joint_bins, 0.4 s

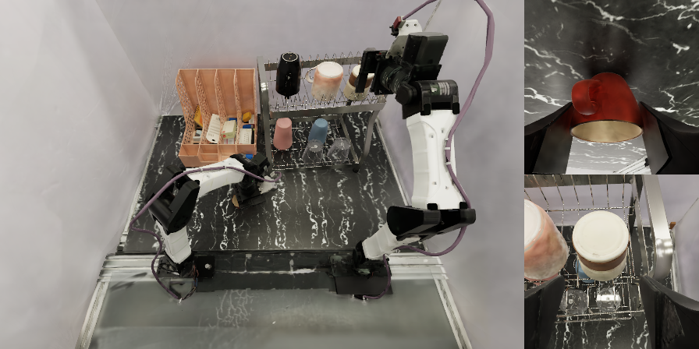R joints 1 94 122 -49 0 1, 436 -294 433, 93 2 -36, 2 -100 0, 80. L joints -42 107 71 -53 -1 27, 240 115 36, 3 -1 -100, -94 -35 -3, 63. Camera -125 11 849, 51 2 -86, 0 -100 -3

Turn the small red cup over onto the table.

128 128 128 128 128 128 231 128 129 129 127 128 128 64
